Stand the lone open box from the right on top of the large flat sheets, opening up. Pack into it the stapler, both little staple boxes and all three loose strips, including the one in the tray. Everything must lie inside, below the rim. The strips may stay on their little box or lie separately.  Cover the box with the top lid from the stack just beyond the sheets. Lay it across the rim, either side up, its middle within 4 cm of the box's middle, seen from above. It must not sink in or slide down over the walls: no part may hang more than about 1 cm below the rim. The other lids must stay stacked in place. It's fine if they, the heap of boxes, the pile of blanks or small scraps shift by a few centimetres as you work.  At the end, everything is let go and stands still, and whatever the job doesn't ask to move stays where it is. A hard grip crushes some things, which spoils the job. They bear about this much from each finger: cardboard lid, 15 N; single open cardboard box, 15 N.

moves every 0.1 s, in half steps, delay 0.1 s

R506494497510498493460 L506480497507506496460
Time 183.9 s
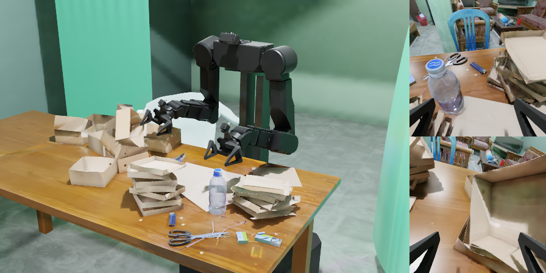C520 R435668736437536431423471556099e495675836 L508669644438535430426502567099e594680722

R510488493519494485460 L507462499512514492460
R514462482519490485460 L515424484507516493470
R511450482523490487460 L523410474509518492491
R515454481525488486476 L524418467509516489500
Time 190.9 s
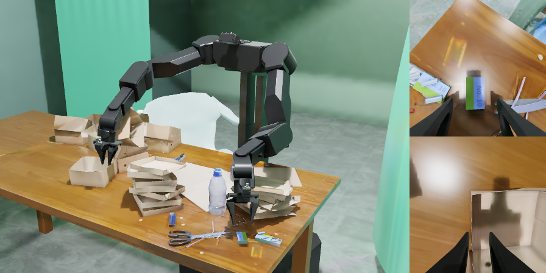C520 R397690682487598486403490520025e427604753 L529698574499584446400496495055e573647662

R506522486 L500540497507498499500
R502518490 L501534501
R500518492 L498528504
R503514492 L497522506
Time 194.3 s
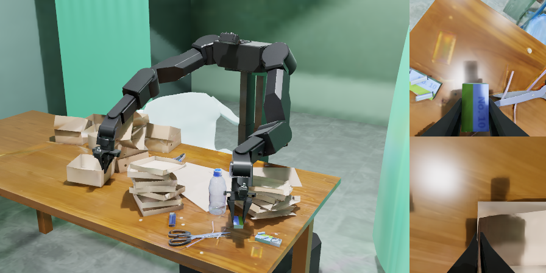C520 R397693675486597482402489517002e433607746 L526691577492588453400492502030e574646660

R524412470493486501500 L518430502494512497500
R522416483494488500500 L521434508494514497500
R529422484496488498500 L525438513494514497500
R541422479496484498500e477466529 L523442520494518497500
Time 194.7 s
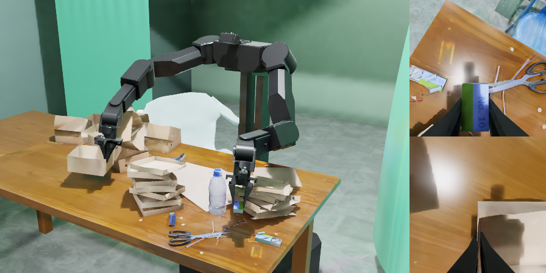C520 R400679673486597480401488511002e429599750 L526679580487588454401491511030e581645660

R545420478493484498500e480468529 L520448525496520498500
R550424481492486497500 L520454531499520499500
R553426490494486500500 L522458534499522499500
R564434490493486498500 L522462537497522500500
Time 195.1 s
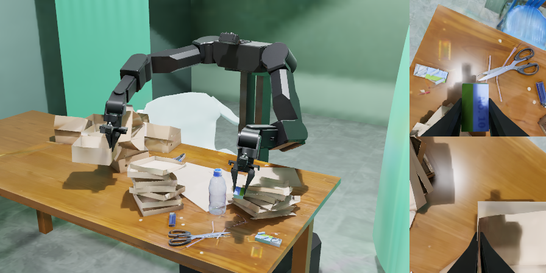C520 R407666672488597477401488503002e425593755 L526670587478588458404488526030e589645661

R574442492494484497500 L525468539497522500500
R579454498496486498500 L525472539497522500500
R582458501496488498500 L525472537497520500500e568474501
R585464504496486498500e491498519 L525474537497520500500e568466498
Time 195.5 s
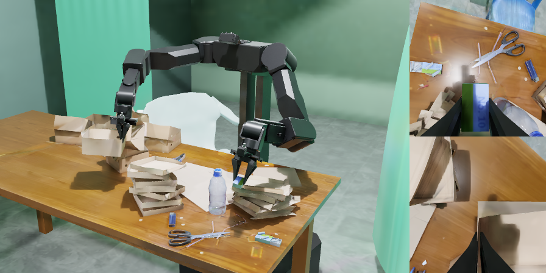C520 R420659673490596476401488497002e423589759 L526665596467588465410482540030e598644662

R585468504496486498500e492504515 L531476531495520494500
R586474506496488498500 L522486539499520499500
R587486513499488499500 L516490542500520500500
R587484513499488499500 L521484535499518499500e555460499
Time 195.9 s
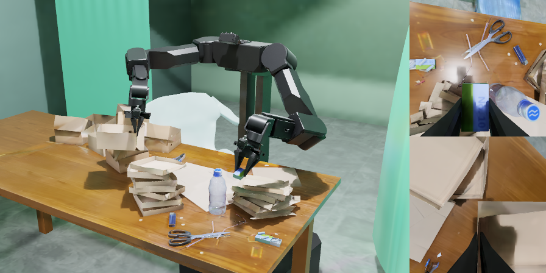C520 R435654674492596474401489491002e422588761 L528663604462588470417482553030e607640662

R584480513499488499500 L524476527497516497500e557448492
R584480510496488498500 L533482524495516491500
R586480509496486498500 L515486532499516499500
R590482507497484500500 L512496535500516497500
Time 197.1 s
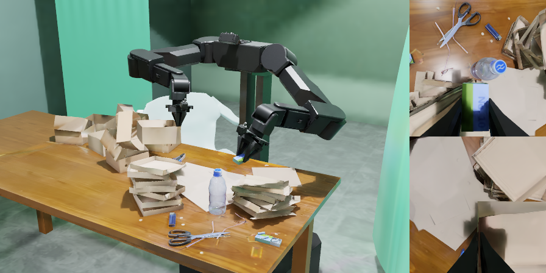C520 R476651683497596473404490474002e427589752 L531657618453587483434478571030e622628662

R591524523504482499500e531502453 L513494502
R589524524506482500500 L508498503
R591516517501482499500 L510500499
R588526520503482497500 L511500498e512470495
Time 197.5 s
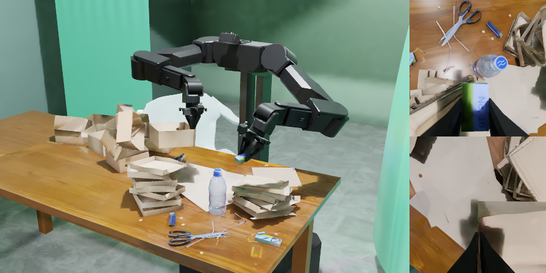C520 R490655686499597474406490466002e432590745 L531656619452586483434478572030e623625662

R587534521506484497500 L511502498e512466492
R583542517504486499500 L516498497497502494500
R580546511504486499500 L509496495
R569558508506488497500
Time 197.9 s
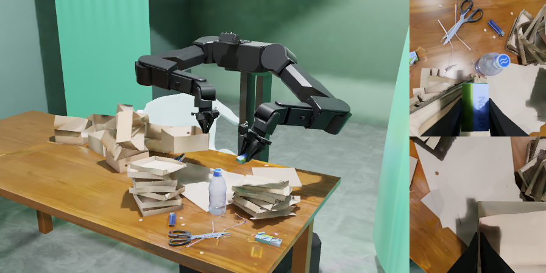C520 R503662689502597478409492459002e439595737 L532656619454587482435480573030e625622661

R557564500504492499500
R539572492504496499500
R530574486504498499500
R522576483506500500500 Le503482494
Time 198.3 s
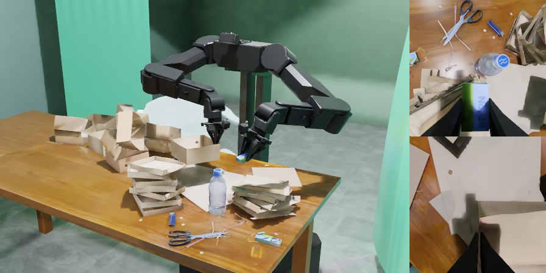C520 R510675689504598480411495455002e445603732 L532655619453587482435480573030e625621661

R521570484 Le503482494
R516548485 L504500499
R515540489503500500500
R513536488
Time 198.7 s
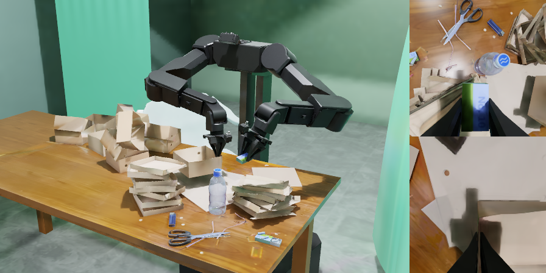C520 R512685688503598483411495455002e448611731 L533655619454587482435480573030e625619660

R516536491e517540498
R516532494e517540501
R519522497503502497500
R513512491
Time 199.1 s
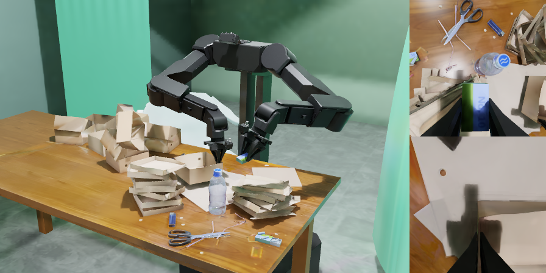C520 R512692687503599484411495455002e450615731 L533656619454587482435480573030e625619660

R513508488
R515514492
R514516495 Le502488496
R514516495 Le502488496
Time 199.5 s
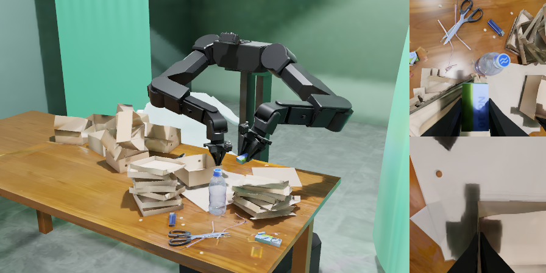C520 R512693686503599484410495456002e451617731 L532656619453586483435479573030e625619660

R516514497 L506498497
R514510498e510520502 L504498496
R516504497e507518502
R516502499
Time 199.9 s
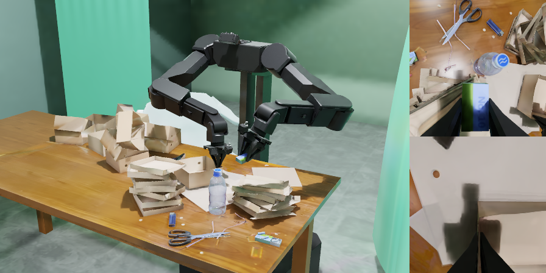C520 R513696687503599484411495455002e451619732 L532656619453587483435479573030e625618660

R509496492
R509496492
R507498493
R510498496
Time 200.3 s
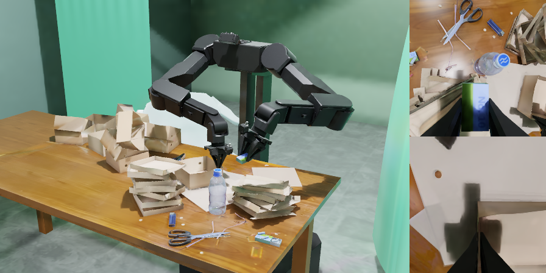C520 R513695686503599483411495456002e451620732 L532656619454587482435480573030e625618660

R507500499
R506500500
hold
hold
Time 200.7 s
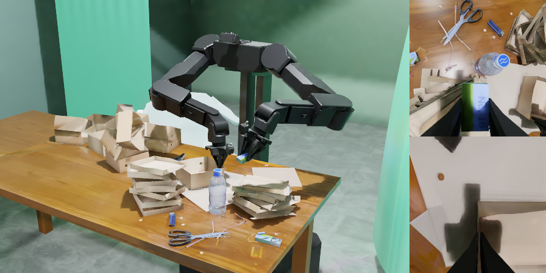C520 R514695686503599483411495455002e452620732 L532655619453587482435480573030e625618660

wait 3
R500500500500500500540 L488502519
R500500500500500500540 L477502537500504500500
R500480500500500500538 L459504562500510500500
R500458500500500500518 L453504570500510503500
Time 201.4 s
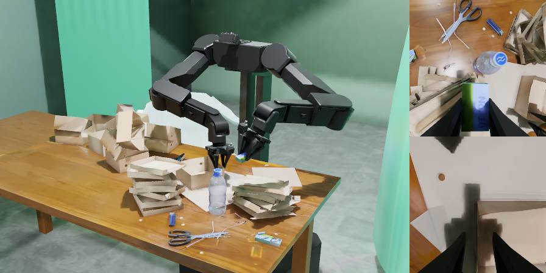C520 R514695686503599484411496455044e452619732 L532656622455587481433481572030e625618660

R497438506499500499507 L441506581503514506500
R491422508497502497500 L441508583501514504500
R480434529499508496500e461474522 L445508582503514503500
R462450545502514496500 L442504582504514504500
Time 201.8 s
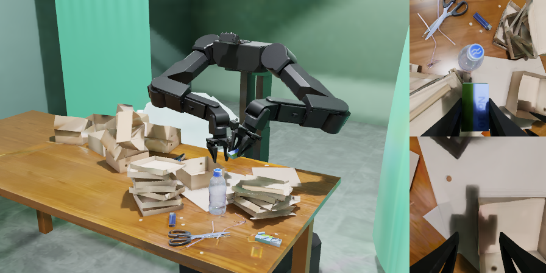C520 R514684687504599484409497459051e449616733 L524657635454587485438480575030e621622659

R453466559503516494500 L444502578501512504500
R457468560500516494500 L445502579501512504500
R462470562502516496500 L445502582503514506500
R463472563503516494500 L444500581503514506500
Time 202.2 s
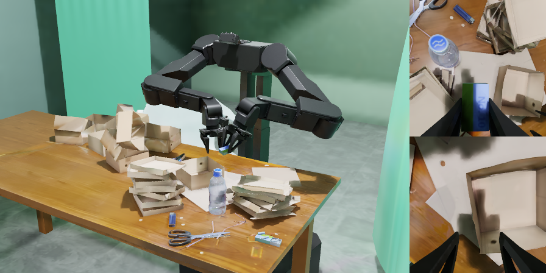C520 R506679698505599485404500472051e440615740 L516658647452587488441479578030e614627657

R463472560502516493500 L445500579501512504500e445520487
R460474560502516493500e454478547 L445500582503514506500e441516486
R460480563503518494500e458480549 L448500580500514506500
R456478562500516497500 L448504577501512504500
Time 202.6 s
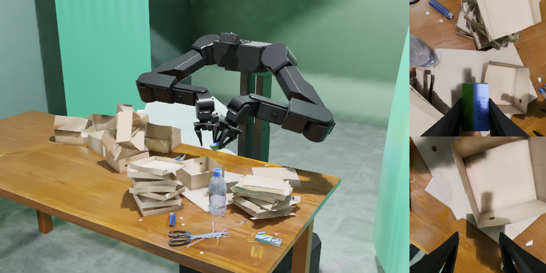C520 R500675708507599486401505485051e433615749 L508658658451587489445479581030e605630656

R456486562500518497500 L446510584504514504500
R456492562502520496500 L445512579503512506500
R463500560500518494500 L450520575503510503500e431524498
R463506560500520494500 L448524574503510503500e429522499
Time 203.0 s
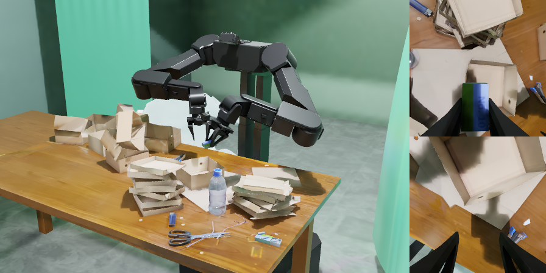C520 R492674718507599485400507499051e427615759 L500662671450586493449477583030e594635655

R460512560500520494500 L451532566501508504500
R462516556499520496500 L452540563501506504500
R462520556500520497500 L457552557504506502500
R465522553500518497500 L463566555504504499500
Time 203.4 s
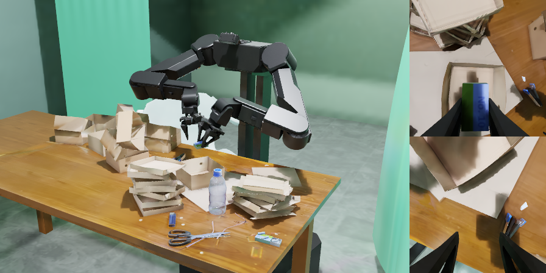C520 R485678727507598484401509513051e422620773 L492668680447585494453477585030e584640657

R465524551499520496500 L467570546
R464526549500520497500 L464570549
R464528549500520497500 L467572544
R465526545499518499500e497522586 L474576540
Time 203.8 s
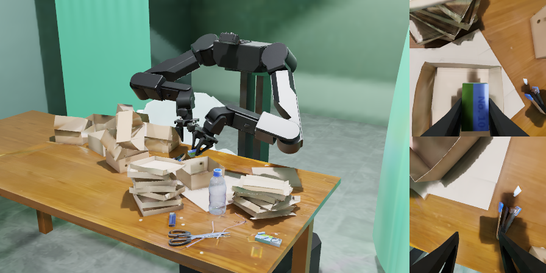C520 R478683734507598482404511526051e421624787 L486680686447585494453477585030e579647662

R464526546500518497500 L481580530
R469528547500518497500 L486576523
R473516530500514500500 L492554518
R483512526503510497500 L492546518
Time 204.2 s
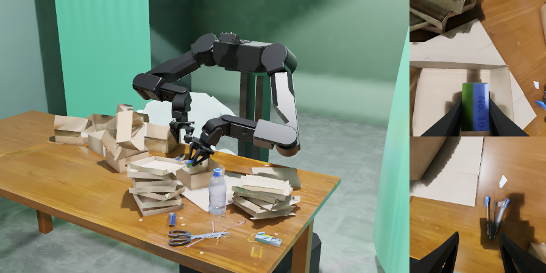C520 R473688741505598479407513536051e421628799 L485692687448585493452478585030e579653666

R485508519501508499500 L488540519
R480512526503508500500 L492544521507500499500
R482512525503508500500 L493538519
R484508518503506500500 L492524518
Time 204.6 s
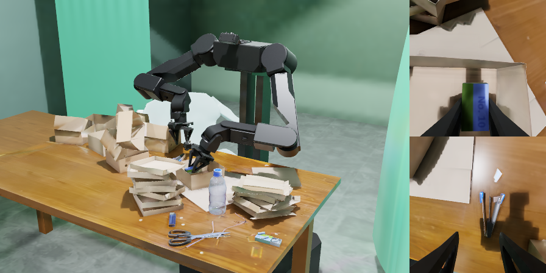C520 R472689743506597478409514539051e421629804 L485699688448585494453478585030e579655668

R485508516503506500500 L491520519
R485506516 L489516521
R485508519503506500500 L492522521
R485508519503506500500 L491520519
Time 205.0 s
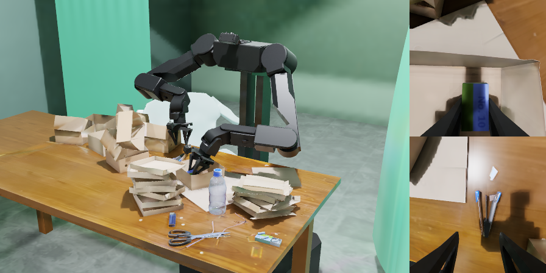C520 R471690744506597478410514540051e422629806 L484702688449586494453478585030e580656669

R486508518503506500500 L491520519
R485508516503506500500 L491516519
R488506514 L492512518
R488504514 L489506518
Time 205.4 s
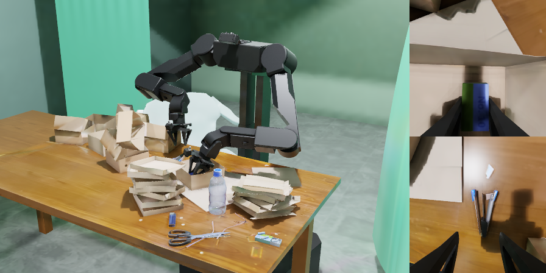C520 R470691745505597478411515542051e422629808 L484704688449586494453478585030e580657670

R491502511 L491506519
R491502511 L491504519
R491502511 L492504518
R491502511 L491504519
R493500507 L494504517
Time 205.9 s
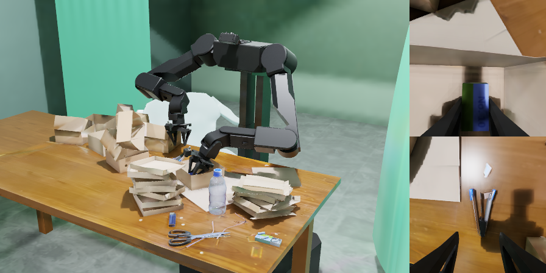C520 R469691746505598478411514543051e422629809 L483705689448585494453477585030e580657670

R497500503 L497504508
hold
hold
hold
R499512499 L501502501500500500514
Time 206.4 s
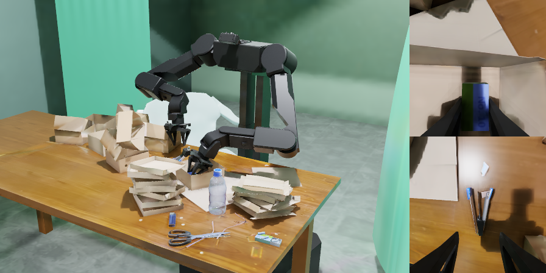C520 R469691746505598479411514543051e422629810 L483705690448585495453476585030e579658671

R500524494 L501502501500500500513
R502538496 L501478501500500500509
R506542492 L504452499
R509538489 L502426496
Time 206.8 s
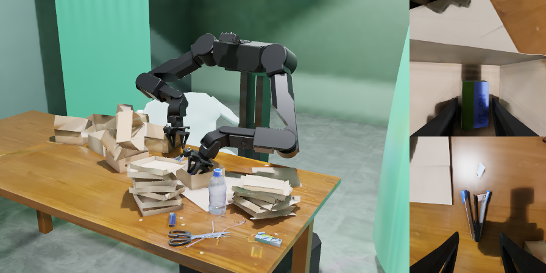C520 R467697746504598479411513544051e423631810 L485704692451587497451475584042e578657671

R513534485 L496406490494504505500
R513530485 L498400483493502507500
R512528489 L507406481491502505500
R512522489 L517416477493500504500
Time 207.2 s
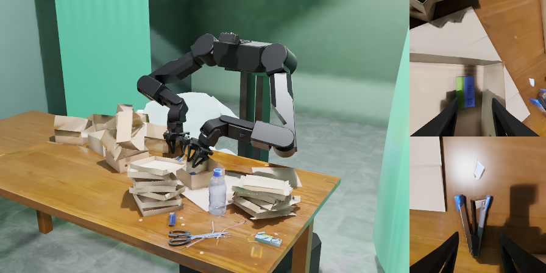C520 R467703745503598479411513545051e424634809 L484689692450587498451474583042e576654667

R513518488 L519416467491496505500e507466469
R515514487 L526422455490490504500e516466470
R513512491 L530426446493486504500
R515508489 L532428431491484505500
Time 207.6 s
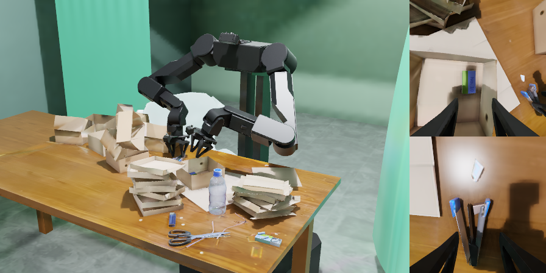C520 R467706744503598479411512545051e425635809 L489678689452587495447475581042e577649663

R515508489 L534432424490482504500
R515506489 L536438427491480502500
R516506491 L533438427490480504500
R515504492 L535440425490480504500e530438462
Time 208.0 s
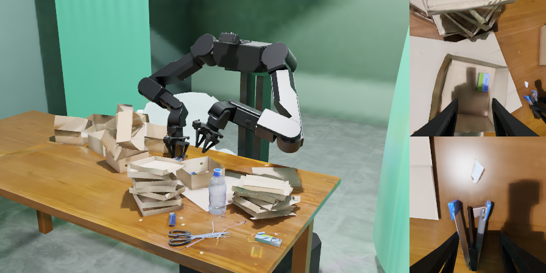C520 R467707744503598480411512545051e425636809 L495669678453588488437477574042e581641658

R515504489 L538444423489478502500e533434462
R515502489 L539448421487478501500
R516502491 L539460427492480500500
R515500492 L539466424492478500500
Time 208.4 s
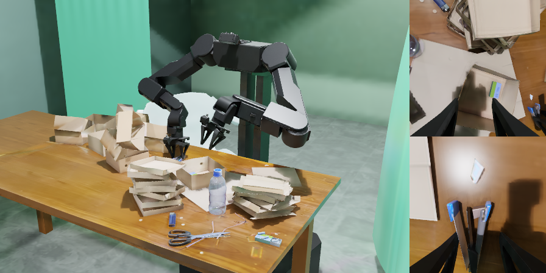C520 R467707744503598480411512545051e425636808 L501663666456588480427479565042e586634653

R515500492 L538464411490474501500
R512500492 L537472410490474498500
R507500496 L537478410492472497500e532456485
L537482410492472497500e530458486
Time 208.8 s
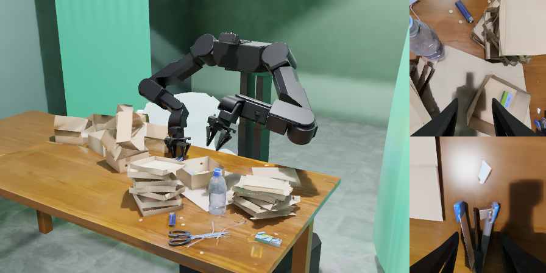C520 R469707743505598479411514544051e426637808 L507661654462588472418481553042e591629652

L537480404487472498500
L540490410492472497500
L540488410492472497500
L541486409492472497500
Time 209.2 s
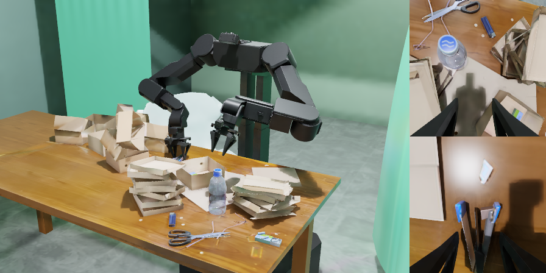C520 R469707743505598479411514544051e426637808 L512661640469588463410485540042e594626651

L540484407492472497500
L540480407492470500500
L540480407490470498500
L544484409492470497500
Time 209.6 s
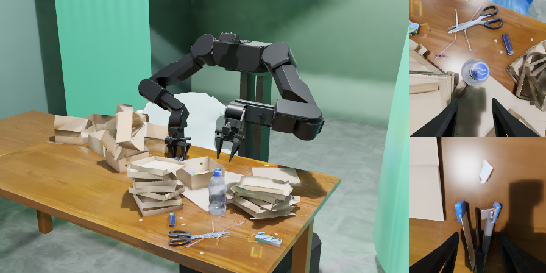C520 R469707743505598479411514544051e426637808 L517661626478588457404488525042e595625650

L544486409492470497500
L546492410492470497500
L545496413492472497500
L542504419493472498500
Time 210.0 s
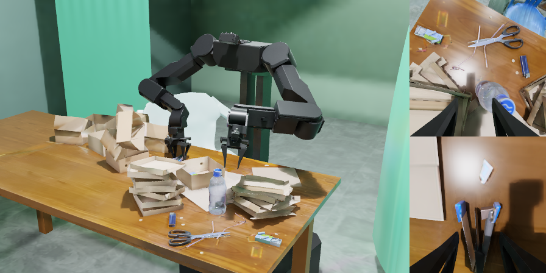C520 R469707743505598479411514544051e426637808 L524663612489587451401492508042e595624650

L542510424493472498500
L537522434496474498500
L533536444497478497500
L534544451497478497500
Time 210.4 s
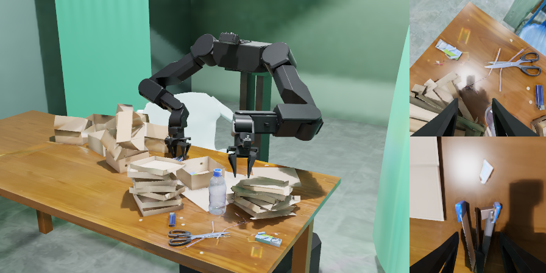C520 R469707743505598479411514544051e426637808 L531667598499585447401493492042e594627651

L536542451497476497500
L535546455499478499500
L535550458499480499500e479544519
L537552461500480497500e476546521
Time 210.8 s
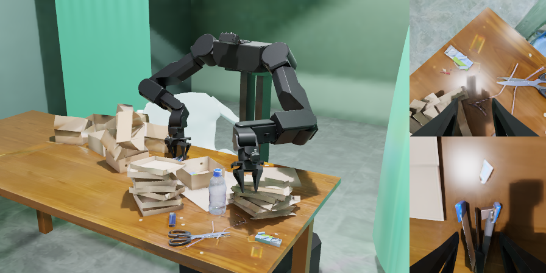C520 R469707743505598479411514544051e426637808 L537677589508583445402495479042e591633653

L536554462500478497500
L524530473499486499500
L522522477499488499500
L524518473496488498500
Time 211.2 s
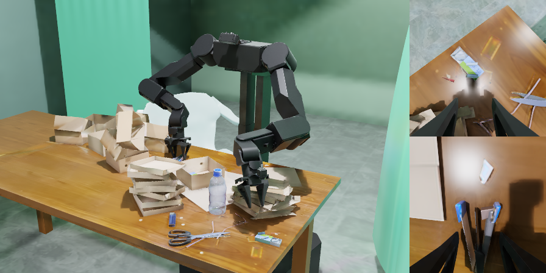C520 R469707743505598479411514544051e426637808 L542685584515583446405497469042e587639656

L520524477499488501500
L511518482499490501500
L512510484500492500500
L509508486500494500500
